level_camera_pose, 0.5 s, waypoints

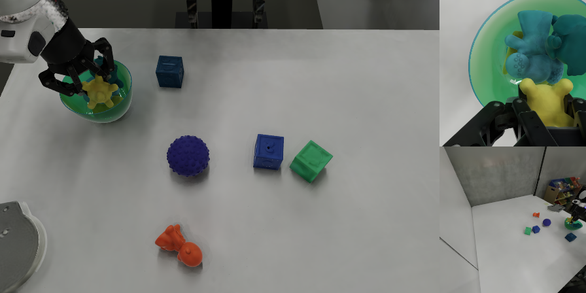R -247 464 369, 13 99 2, 81 -12 58, 38. Camera 556, 0 89 46, 100 0 0
R438616342513599502581488558038

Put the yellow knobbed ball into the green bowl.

R437619341514599500582489556000
